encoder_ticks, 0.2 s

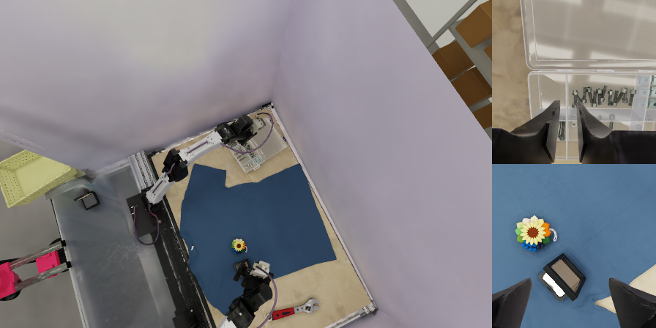R joints 15 85 66 -36 -23 -22, 330 -159 140, 39 51 -77, 73 -68 -9, 89. L joints 12 138 128 -45 1 3, 565 419 78, 54 9 -84, 15 -99 -1, 18. Camera 385 24 1313, 10 21 -97, 91 -41 0
2220,3018,2797,1637,1785,1794,89,2185,3623,3500,1533,2059,2077,18

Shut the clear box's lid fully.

2220,3018,2797,1637,1785,1794,89,2192,3615,3484,1545,2075,2089,22
